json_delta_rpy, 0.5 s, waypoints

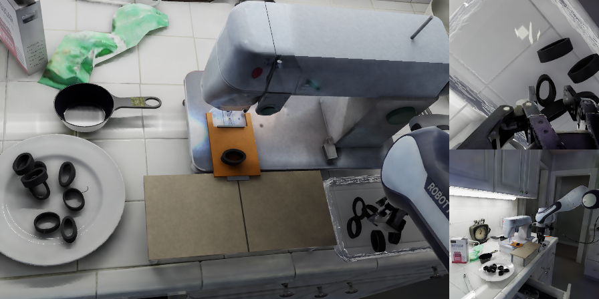R 653 -283 33, 0 0 -100, -75 66 0, 36. Camera 457 198 709, 41 -27 -87, -12 -96 25

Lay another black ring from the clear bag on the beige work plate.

{"arm": {"position": {"x": -0.8, "y": -4.1, "z": -17.6}, "rotation": {"roll": -0.1, "pitch": -0.1, "yaw": -0.2}}}
